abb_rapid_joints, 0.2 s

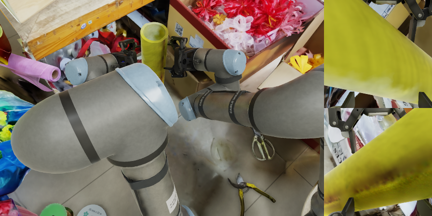R joints -64 -126 -109 21 110 -71, 686 64 340, 56 65 -52, 69 -1 72, 87. L joints -65 -118 -116 -9 36 115, 684 153 334, 59 -62 -53, -69 -4 -72, 87. Camera 47 144 1088, 48 -6 -88, -7 -100 3
T_ROB_R: MoveAbsJ [-64.2,-125.5,-108.8,20.6,109.8,-71.3], vmax, fine, tool0;
T_ROB_R: g_MoveTo 87.4;
T_ROB_L: MoveAbsJ [-64.8,-117.9,-115.9,-8.6,36.2,115.2], vmax, fine, tool0;
T_ROB_L: g_MoveTo 87.4;

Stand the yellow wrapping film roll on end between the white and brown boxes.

T_ROB_R: MoveAbsJ [-64.2,-125.7,-108.9,20.3,109.7,-71.3], vmax, fine, tool0;
T_ROB_R: g_MoveTo 87.2;
T_ROB_L: MoveAbsJ [-64.8,-118.1,-115.9,-8.5,36.3,115.1], vmax, fine, tool0;
